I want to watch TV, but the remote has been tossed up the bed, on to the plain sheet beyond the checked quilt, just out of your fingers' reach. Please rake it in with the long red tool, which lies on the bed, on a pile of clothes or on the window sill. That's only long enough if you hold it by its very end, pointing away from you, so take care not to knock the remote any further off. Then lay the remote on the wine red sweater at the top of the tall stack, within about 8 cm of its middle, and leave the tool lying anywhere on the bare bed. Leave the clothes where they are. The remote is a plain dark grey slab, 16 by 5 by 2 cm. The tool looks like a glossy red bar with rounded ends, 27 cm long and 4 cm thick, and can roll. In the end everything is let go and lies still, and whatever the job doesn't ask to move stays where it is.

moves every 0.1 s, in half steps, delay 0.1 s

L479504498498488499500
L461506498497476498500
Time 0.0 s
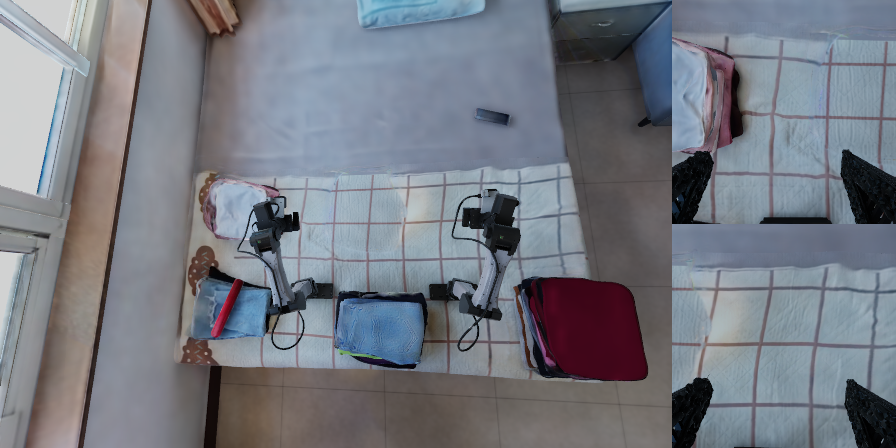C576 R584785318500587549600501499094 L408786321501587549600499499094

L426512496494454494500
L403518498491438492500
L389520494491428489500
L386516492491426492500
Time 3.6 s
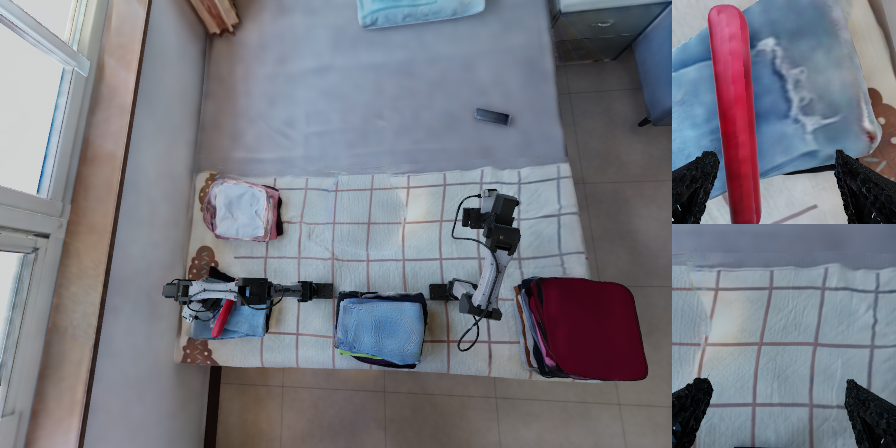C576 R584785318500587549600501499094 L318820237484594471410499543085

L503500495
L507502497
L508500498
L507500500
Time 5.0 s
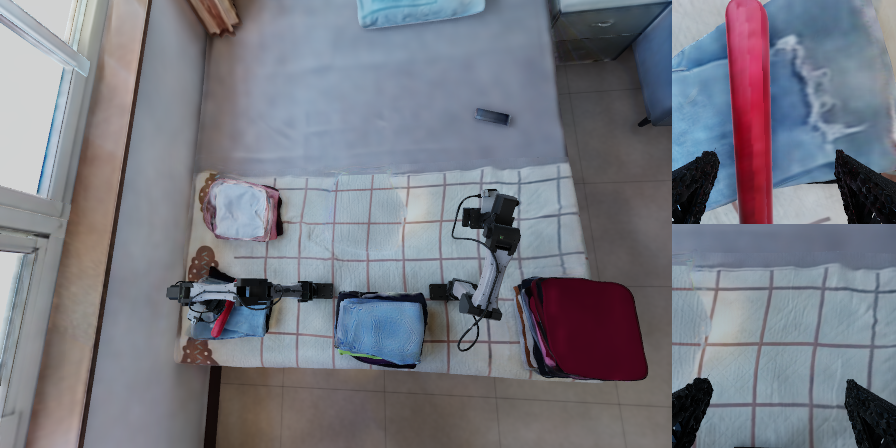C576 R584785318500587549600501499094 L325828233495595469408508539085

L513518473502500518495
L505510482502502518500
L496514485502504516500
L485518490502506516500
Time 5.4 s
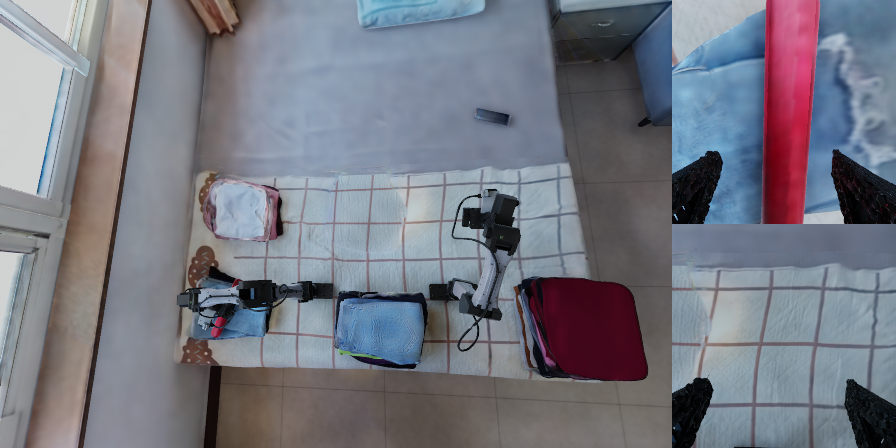C576 R584785318500587549600501499094 L329833229494595468407506535081

L487520491501508513500
L488512492501508513500
L487508494502508511500
L488506497502508511500
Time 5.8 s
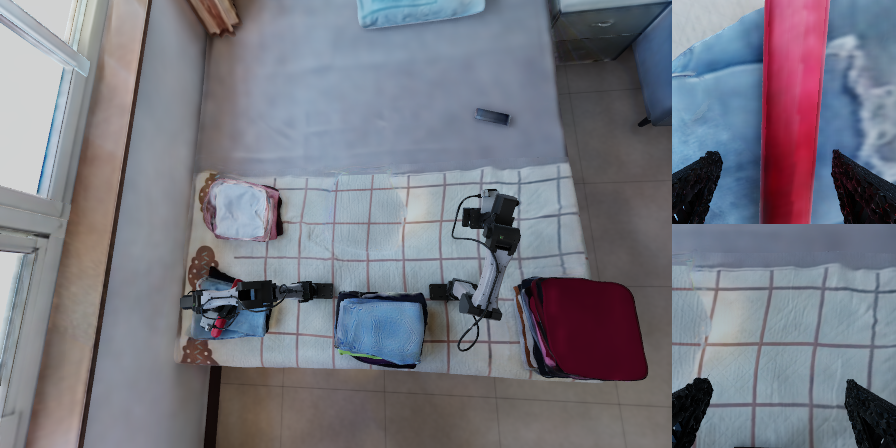C576 R584785318500587549600501499094 L328838227493594468407505535081

L489508498502506511500
L491512499502506508500
L491512499502506508500
L489512498503508507500
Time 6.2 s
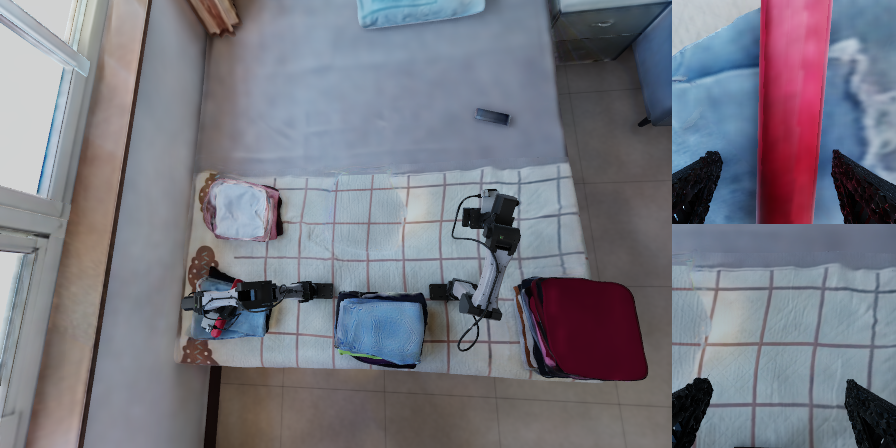C576 R584785318500587549600501499094 L328839226492594468406504535081

L492510497503508507500
L493508500502508504500
L495506504502506504500
L497504505502506504500
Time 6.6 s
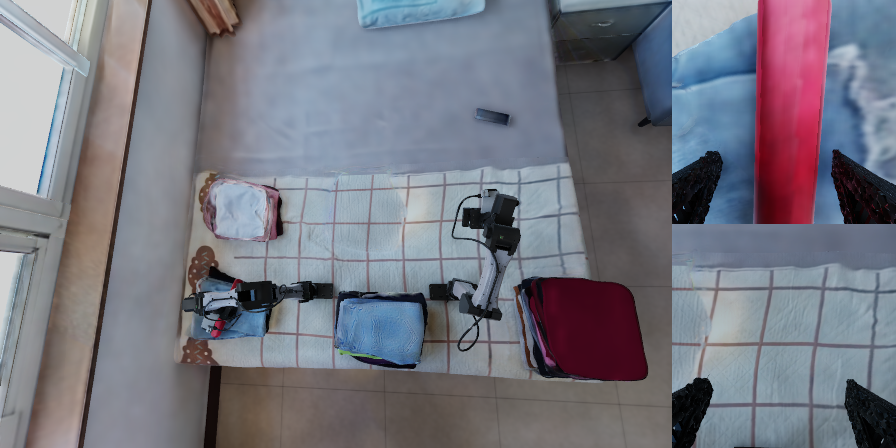C576 R584785318500587549600501499094 L327840225490594468406503535081

L497504505502506504500
L497504505502506504500
L497502505502506504500
L495498504502506504500
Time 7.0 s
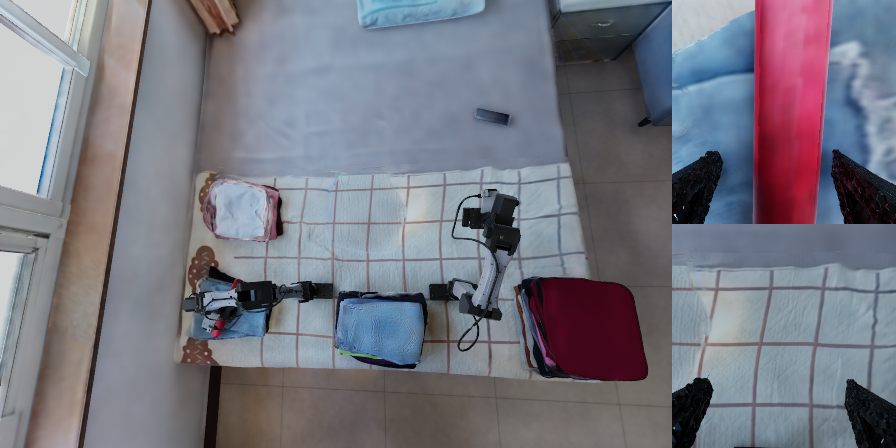C576 R584785318500587549600501499094 L327841225490594468407503536081

L495494504502504504500
L498492503
L499492502
L502492501
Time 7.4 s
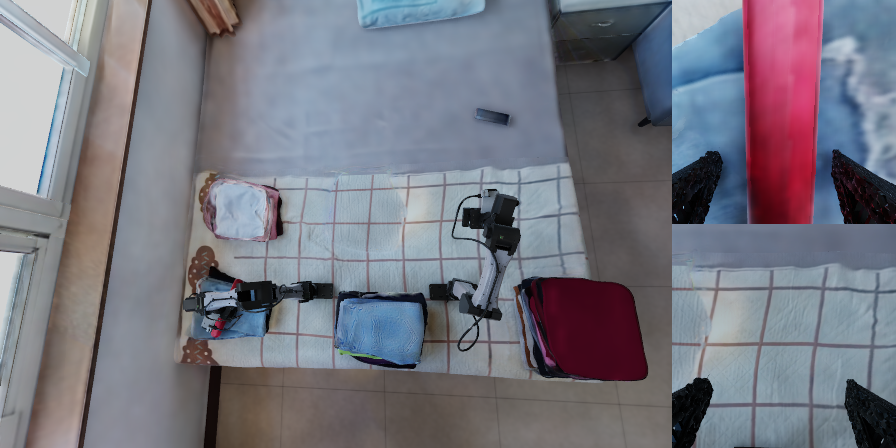C576 R584785318500587549600501499094 L326841226488594469408501538081

L502496501
hold
hold
hold
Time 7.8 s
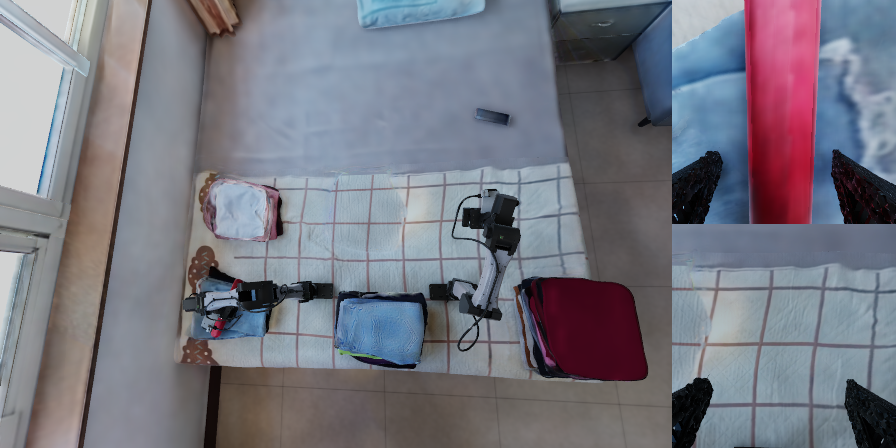C576 R584785318500587549600501499094 L327841226488594469408501538081

hold
L500500500500498500460
L500500500500498500460
L500500500500498500460
L500500500500498500460
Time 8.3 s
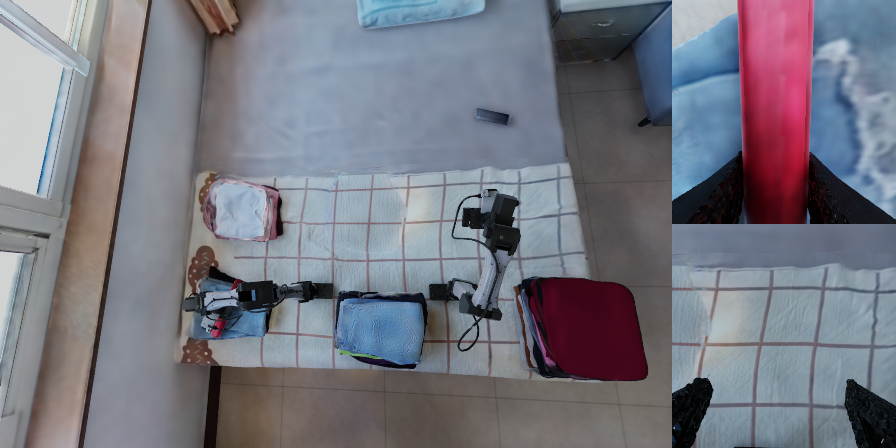C576 R584785318500587549600501499094 L326841226487594469408500538040

L501500498500498500462
L501500498500500500462
L501500498500500500462
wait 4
L500470500
L500440500
L499404504
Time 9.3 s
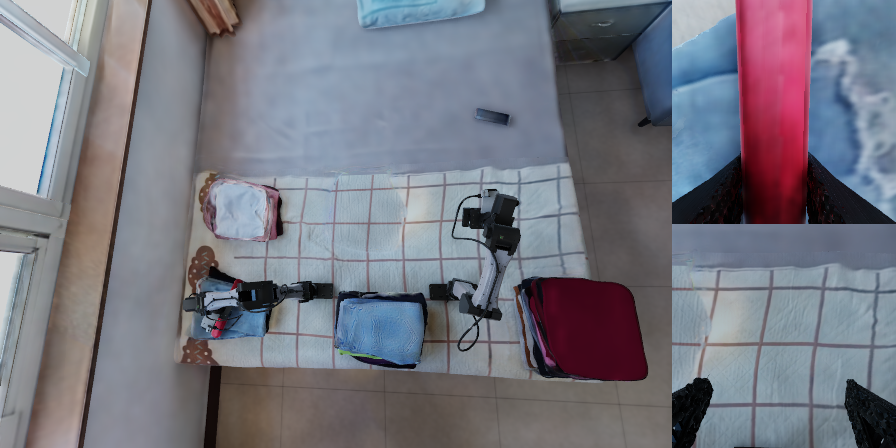C576 R584785318500587549600501499094 L326840226487594469408500538039

L495376511
L503382543502506501490
L514402574504512501490
L523438625508524498490
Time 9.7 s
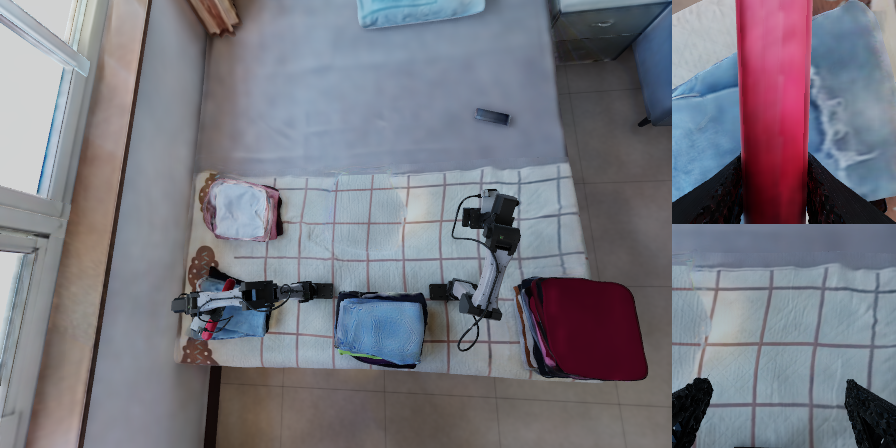C576 R584785318500587549600501499094 L324824227484594469408497539039

L521462660510532499490
L521476675514536504490
L521484675514536507490
L531490667516534508490
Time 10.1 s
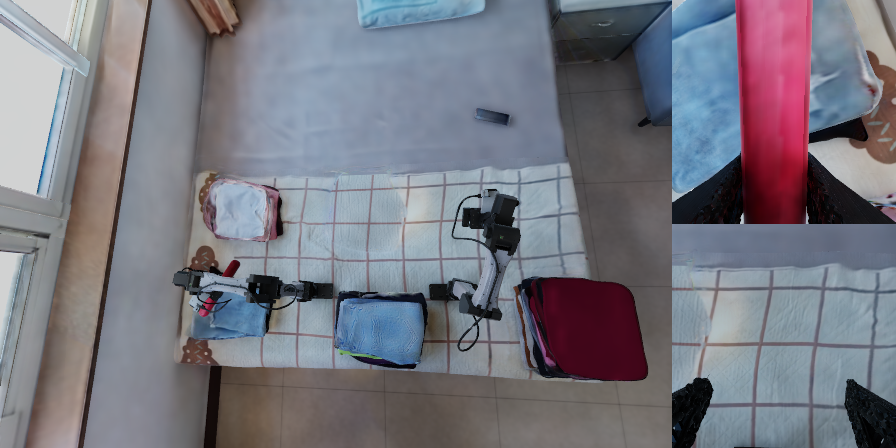C576 R584785318500587549600501499094 L326819251478595476417495556039

L535494665516532508490
L542496662519532510490
L543494663521532512490
L549492662524532514490
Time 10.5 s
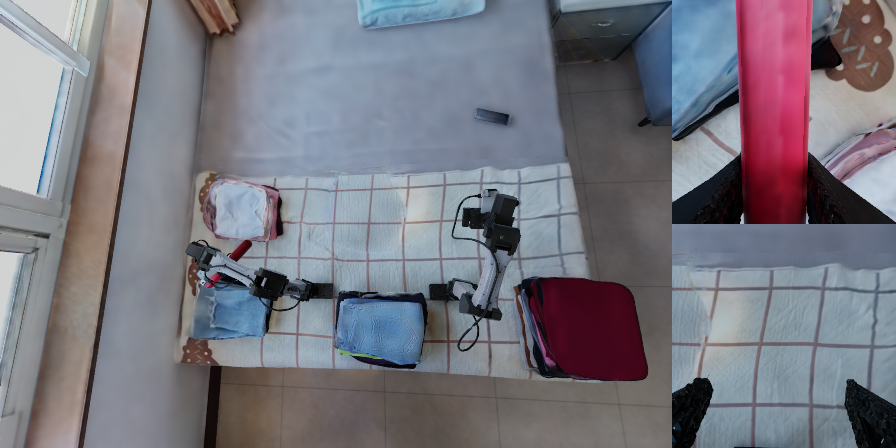C576 R584785318500587549600501499094 L334819277473596488431490572039

L552492664527534513490
L562494661530534513490
L567492660531534511490
L575490658532534509490
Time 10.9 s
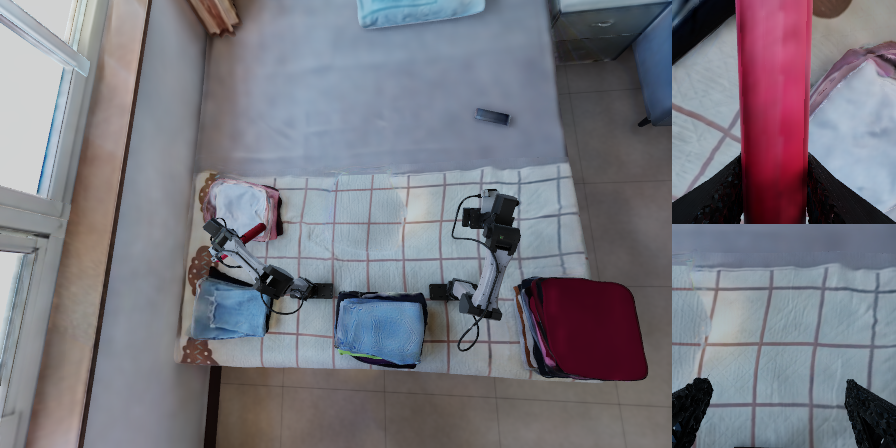C576 R584785318500587549600501499094 L346820304469595505451480585039

L581488657535532509490
L590490653536532507490
L597488651539532507490
L602486647540532505490
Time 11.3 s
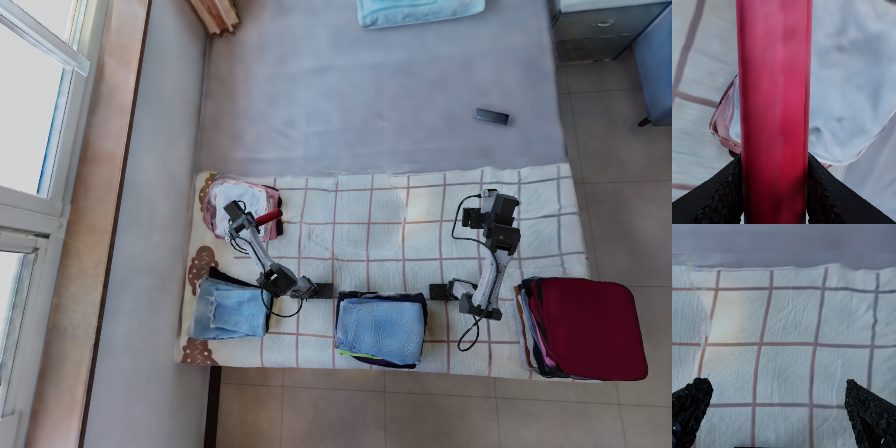C576 R584785318500587549600501499094 L360821323470593520467470589039

L608482645541532503490
L614480640543532500490
L622478638543534497490
R488504514506496499500 L629480631542534494490
